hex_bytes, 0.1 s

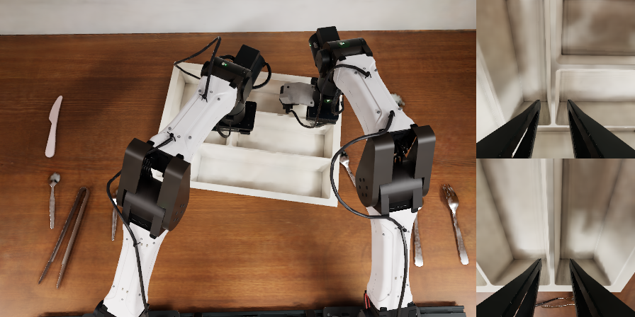R 197 830 439, -1 100 1, 13 -1 99, 41. L -5 826 407, 2 100 9, 99 0 -13, 41. Camera 886, 1 93 37, 100 -1 0

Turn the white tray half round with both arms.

7FC8018118008008008BF7F97FE8108008008008CE
